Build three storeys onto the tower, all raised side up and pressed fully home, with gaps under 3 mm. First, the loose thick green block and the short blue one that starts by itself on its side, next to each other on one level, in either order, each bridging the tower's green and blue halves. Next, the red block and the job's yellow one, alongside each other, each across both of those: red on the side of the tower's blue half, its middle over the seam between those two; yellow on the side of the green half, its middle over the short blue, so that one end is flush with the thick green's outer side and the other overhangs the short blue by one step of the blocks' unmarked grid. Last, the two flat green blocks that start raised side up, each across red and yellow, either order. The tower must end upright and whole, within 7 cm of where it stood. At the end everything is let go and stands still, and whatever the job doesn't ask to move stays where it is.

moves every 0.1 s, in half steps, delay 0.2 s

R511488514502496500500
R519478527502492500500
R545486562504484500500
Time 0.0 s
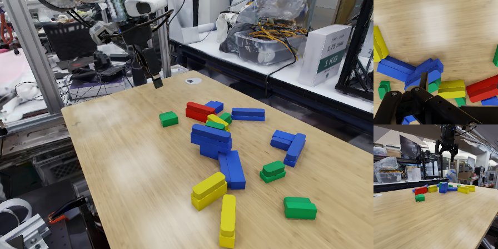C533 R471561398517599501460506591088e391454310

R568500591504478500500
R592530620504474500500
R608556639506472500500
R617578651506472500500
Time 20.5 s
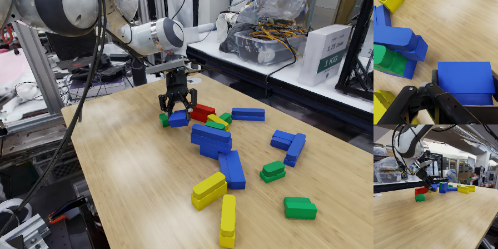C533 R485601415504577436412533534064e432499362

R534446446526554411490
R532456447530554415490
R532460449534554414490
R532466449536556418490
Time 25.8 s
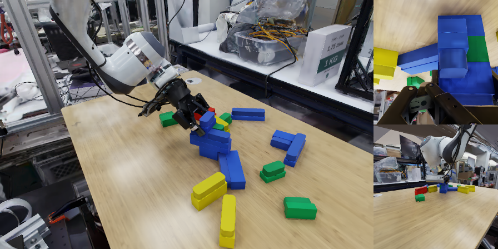C533 R508600395561571464551500586063e418473347

R506516506
R506516506
R506516506
R504516506
R504516506
R504512506500502500524
R504508506500502500524
R504504506500502500524
R504496506500500500515
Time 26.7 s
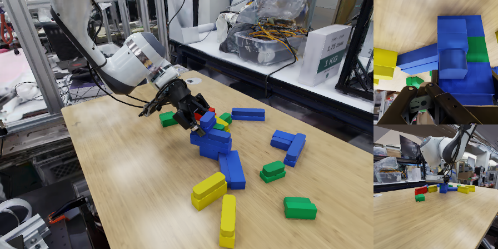C533 R508600395561571464551499586072e419473347

R504470506500500500506
R504448506
R502410504500502500500
R498374500500504502500
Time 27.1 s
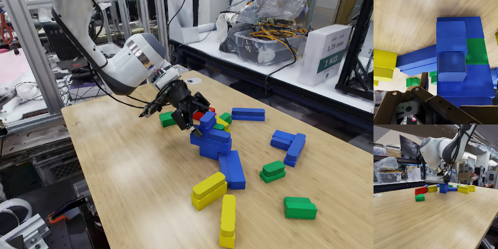C533 R508600396561571465551499586088e418473347

R469368523506516510500
R440376551513528517500
R410422582517536521500
R395468605517540523500
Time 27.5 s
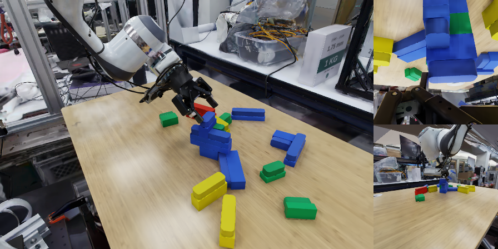C533 R508585400558573465557494582088e416470344

R391516613515542525500
R395546617513544523500
R405572616511546522500
R409586618509548522500
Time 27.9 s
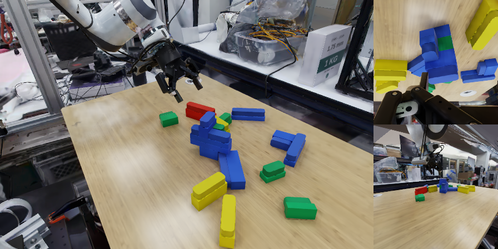C533 R493581416544583465572491569088e414471347

R413598616507548522500
R415604614507546520500
R426606599505540518500
R436604585503536518500
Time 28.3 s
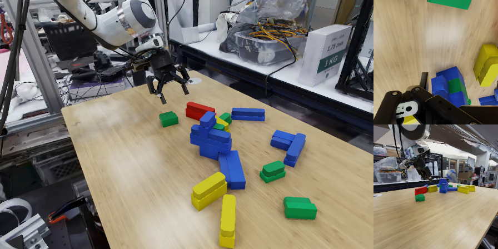C533 R480595432529588463586494551088e416482358

R453586560501528514500
R466570540499520512500
R477540523498514510500
R481516515498510510500
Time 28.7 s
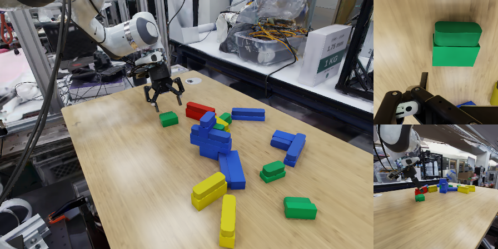C533 R474610441521590462592496540088e418494367

R480498509498508510500
R480490505498506510500
R480488503496506510500
R480492501496506510500
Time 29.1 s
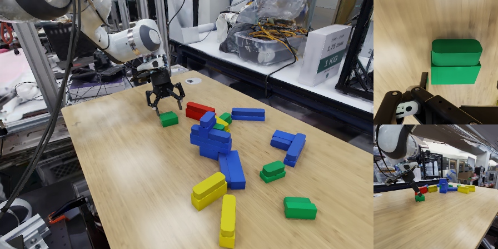C533 R474613443520590462593496538088e419499369

R484494501498504508500
R490500500498502506500
R496502500
hold
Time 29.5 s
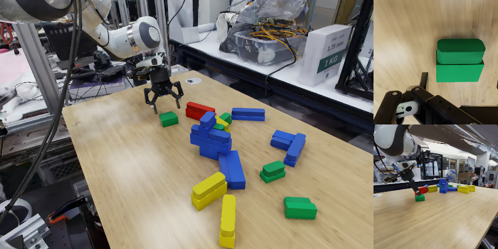C533 R471611443516591461594499535088e419499370

hold
hold
hold
hold
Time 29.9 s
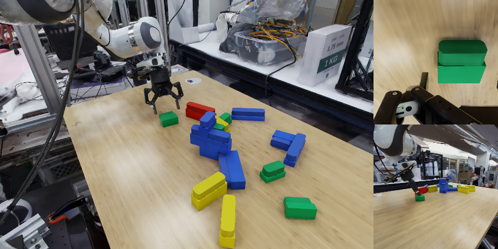C533 R471612443515591460594500534088e420500370

hold
hold
hold
R502506498
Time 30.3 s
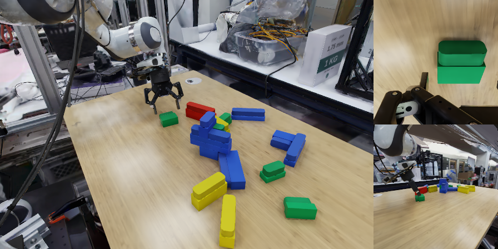C533 R471612443515591460594500535088e420500370

R504514498
R506526494
R508536492
R510538492
R510538492
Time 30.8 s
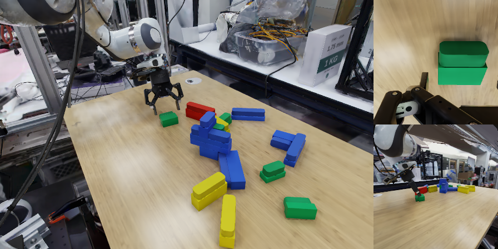C533 R471614442514590459594501535088e420501370

R508532494
R508526494506498498500
R506518496506498498500
R506512498506498498500
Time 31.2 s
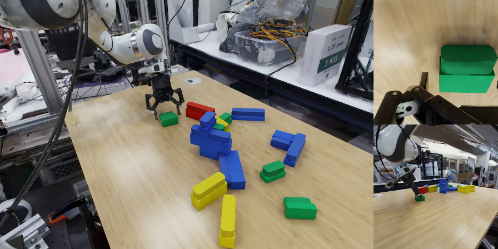C533 R472618441513590458594502535088e421503371

R506506500506498498500
R504504500504498498500
R504504500
R504504500
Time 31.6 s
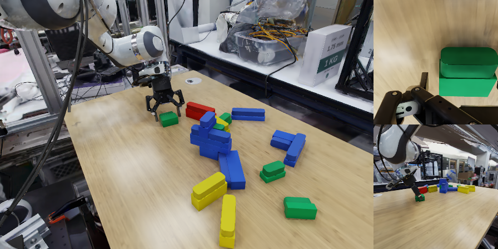C533 R472619441513590459594502535088e421503371

R504504498
R504502496
R504498494
R504494496
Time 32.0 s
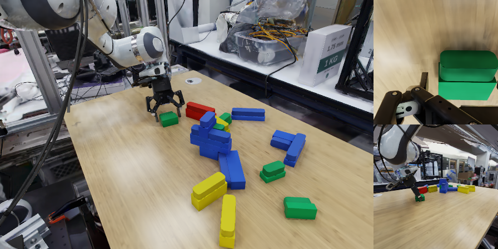C533 R472620441514591460593502536088e421503371

R502490496
R502490498
R502494498
hold
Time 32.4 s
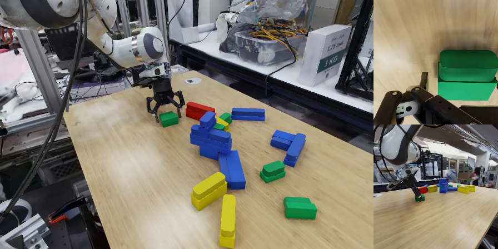C533 R472620441514591460593501535088e421502370

hold
hold
hold
hold
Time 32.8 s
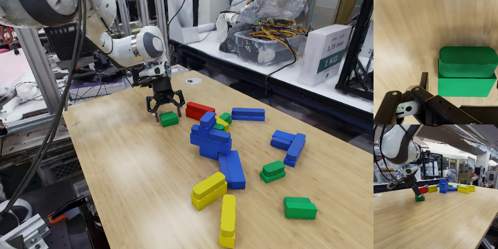C533 R472619440514591460593501536088e421501370

hold
R500500502500500498462
R500500502500500498462
R498500502500500498465
R498500502502500500475
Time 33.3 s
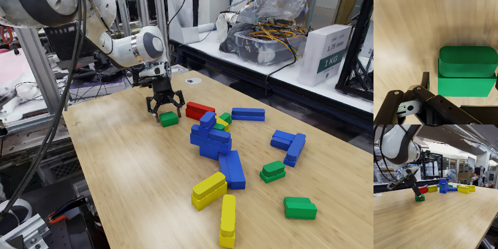C533 R472619440515591460593501536075e421501370

R500500502502500500485
R500502500500500500486
R500478498502500504486
R502456496506498508486
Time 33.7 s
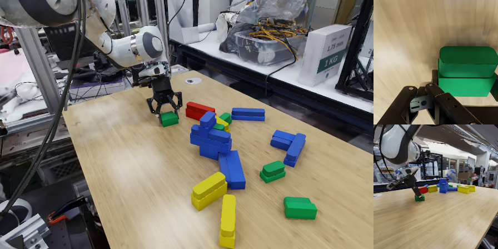C533 R472619441515591461593500536063e421500369

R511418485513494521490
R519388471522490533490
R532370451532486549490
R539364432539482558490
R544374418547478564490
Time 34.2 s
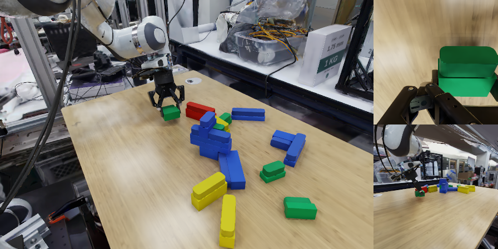C533 R476607439508594467591507541063e424493363

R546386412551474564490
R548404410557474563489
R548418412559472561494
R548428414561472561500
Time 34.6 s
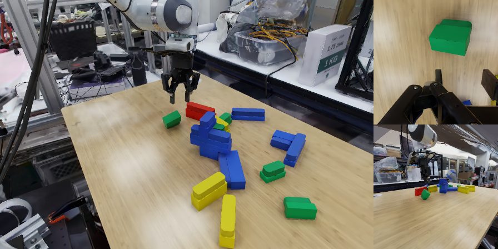C533 R487590427480598489582522553050e431481347

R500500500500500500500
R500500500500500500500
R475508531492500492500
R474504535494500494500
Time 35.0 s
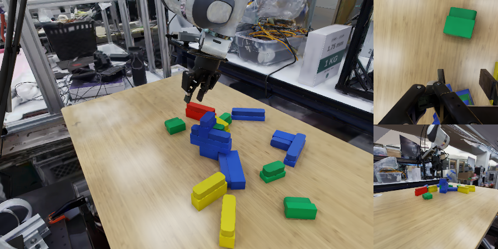C533 R496584414465594504574525562050e437477337

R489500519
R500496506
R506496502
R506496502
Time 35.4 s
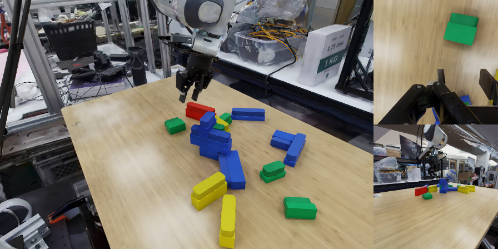C533 R492585418467594501574525563050e435477339

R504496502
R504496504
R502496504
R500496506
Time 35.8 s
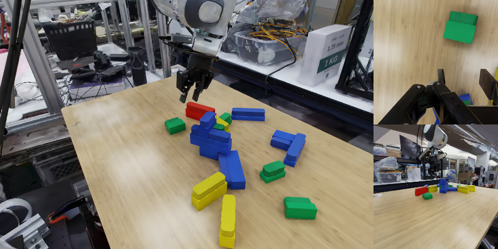C533 R493585418468595501575525561050e435477339

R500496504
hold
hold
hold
